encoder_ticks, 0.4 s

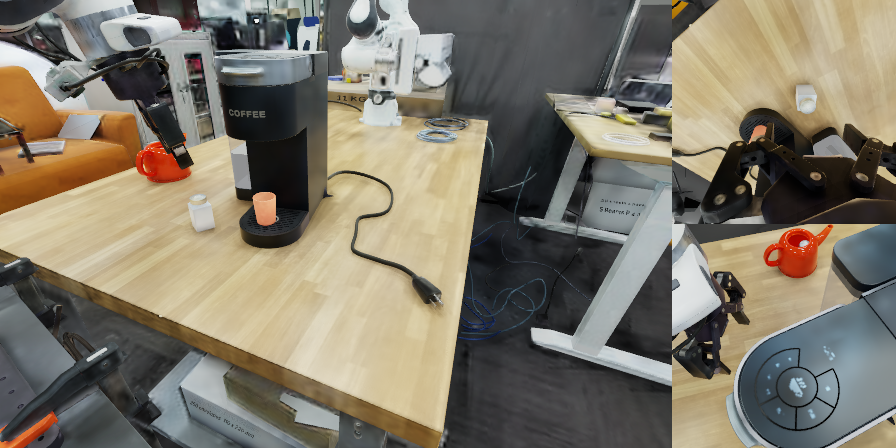R joints 91 17 -68 -155 37 171 7, 446 82 148, 25 -9 -96, 33 94 0, 88. Camera 143 -443 337, 72 48 -50, 56 -83 2
3081,2240,1276,287,2470,3992,2130,88

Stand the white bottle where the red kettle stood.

done
